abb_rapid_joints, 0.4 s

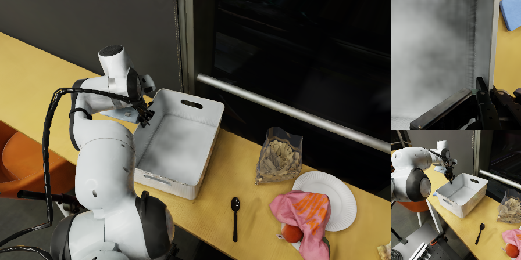R joints 35 70 -5 -34 0 104 29, 679 429 141, 3 -7 -100, -7 99 -7, 5. Camera 231 -3 918, 53 24 -81, 41 -91 -1
MoveAbsJ [35.4,69.9,-5.0,-33.8,-0.4,103.6,29.5], vmax, fine, tool0;
g_MoveTo 4.9;

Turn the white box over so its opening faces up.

MoveAbsJ [35.3,70.3,-5.3,-33.7,-0.6,104.1,29.4], vmax, fine, tool0;
g_MoveTo 44.3;
